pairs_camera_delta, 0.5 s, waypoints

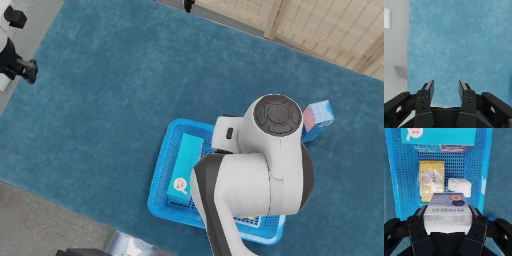R 127 76 861, 1 29 96, 23 -93 28, 60. L -394 -120 876, 1 30 95, 97 23 -8, 40. Camera 1090, 0 -30 -95

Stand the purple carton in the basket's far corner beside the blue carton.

R: position x=+58 y=-10 z=+41 rotation rx=-0.8 ry=-0.7 rz=+1.0 grip=-30 | L: position x=+0 y=-1 z=+0 rotation rx=-0.1 ry=-0.3 rz=-0.2 grip=-1
